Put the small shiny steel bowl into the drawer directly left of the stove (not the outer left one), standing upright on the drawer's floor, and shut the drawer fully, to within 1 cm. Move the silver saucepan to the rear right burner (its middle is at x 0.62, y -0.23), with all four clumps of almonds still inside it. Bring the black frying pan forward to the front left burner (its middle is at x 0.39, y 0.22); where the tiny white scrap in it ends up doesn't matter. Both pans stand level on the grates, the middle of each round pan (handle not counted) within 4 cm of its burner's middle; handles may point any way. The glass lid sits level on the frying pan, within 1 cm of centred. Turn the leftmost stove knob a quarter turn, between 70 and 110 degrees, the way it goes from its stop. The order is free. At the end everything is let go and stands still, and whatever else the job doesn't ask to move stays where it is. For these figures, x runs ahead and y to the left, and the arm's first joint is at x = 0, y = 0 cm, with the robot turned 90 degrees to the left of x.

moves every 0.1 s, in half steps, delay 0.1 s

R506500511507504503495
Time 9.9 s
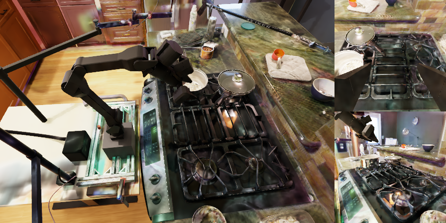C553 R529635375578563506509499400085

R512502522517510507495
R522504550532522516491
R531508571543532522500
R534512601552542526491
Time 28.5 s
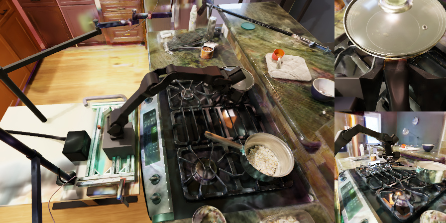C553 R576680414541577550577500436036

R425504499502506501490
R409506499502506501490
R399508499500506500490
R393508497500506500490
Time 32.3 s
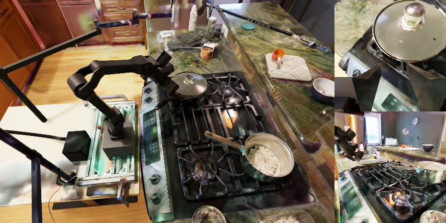C553 R502674423541582539564505423045

R403482572493522506500
R404484564495524502500
R411510556497526503492
R421534549498530506492
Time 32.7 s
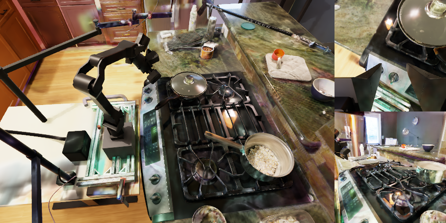C553 R483672437543586527551501414043

R431570541498534510494
R438590535497536512500
R450592522495534511500
R454582516495532507500
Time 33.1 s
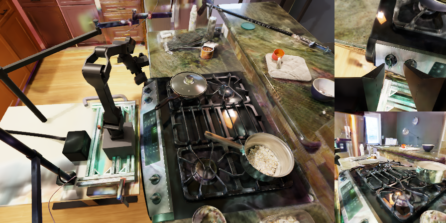C553 R470686444543589514529501404033

R471556507497522503500
R481536505499514502500
R492514503
R497504503
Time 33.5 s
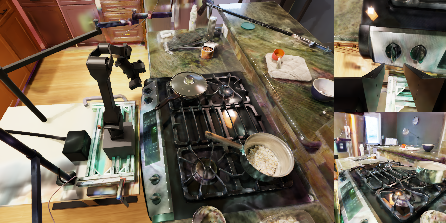C553 R465696445543590505516498401033

hold
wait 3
R504504502
R506510500
R514524502
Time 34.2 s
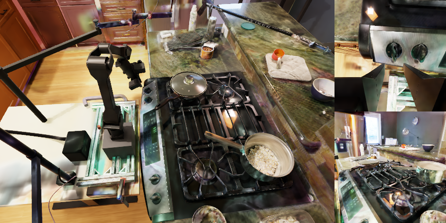C553 R465697445543590505515499401033

R520536500
R524542499501500498493
R526544500501498498493
R522536500
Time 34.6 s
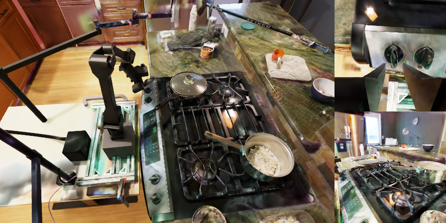C553 R469705446543590506515499401022

R518528499
R509516499
R506510500
R503506499500500500482
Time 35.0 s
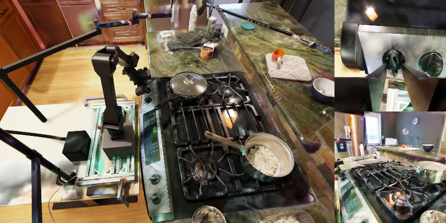C553 R472709446543590506516499401027

R500502500501500498482
R498500499500500500494
hold
hold
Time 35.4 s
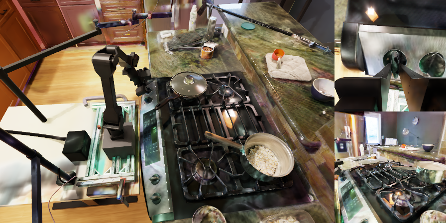C553 R472709446544590507517500401012

hold
R500500500496492498500
R500502500492484499500
R501502498482462497500
R501500498473446493500
R499500497464428492500
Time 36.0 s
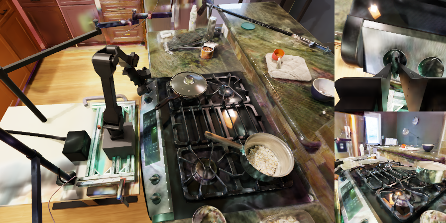C553 R472709446544590507533491406011

R500500500462420493500
R502500501460416492500
R500502500460418492500
R500500500461418490500
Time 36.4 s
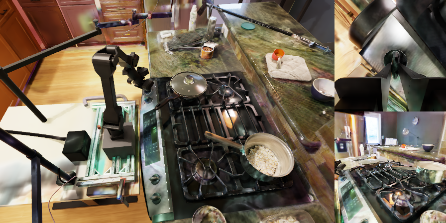C553 R472709446543590508576469443011

R500500500461418490500
R501500498463426491500
R500500500468434493500
R500500500477454497500
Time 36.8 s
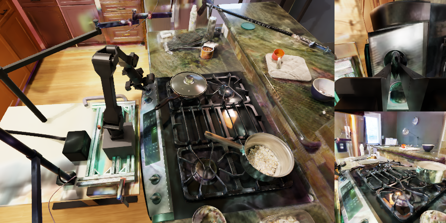C553 R472709445543590508590457499011

R500500500486470498500
R502500501494486500519
R500500500498494499519
R500500500500500500513
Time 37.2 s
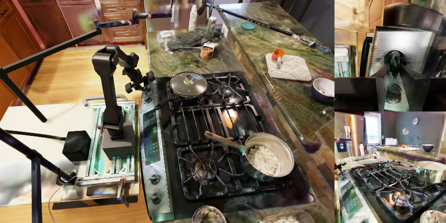C553 R472709445542590508588457520025

hold
hold
hold
hold
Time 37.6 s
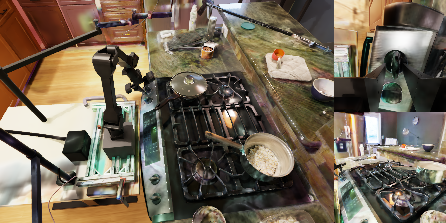C553 R472709445542590508588457520031

R496492500
R491486501
R483474504498496499500
R477466508498490499500
R472466525497472497500
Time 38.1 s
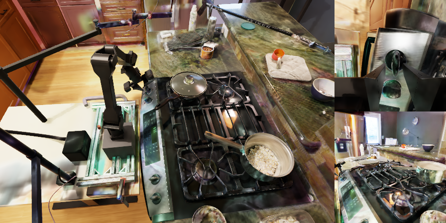C553 R470706445542590509588457522031

R470468540496456494500
R469478563492434488500
R469486578492420484500
R468490586492412477500
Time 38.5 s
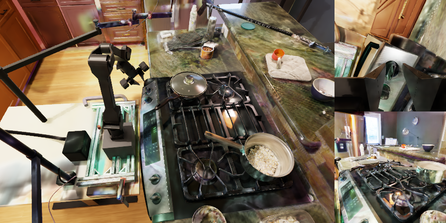C553 R464701455542589520572454552031

R466488588492412473500
R464490587494418467500
R463494584499424467500
R470512583507444473500
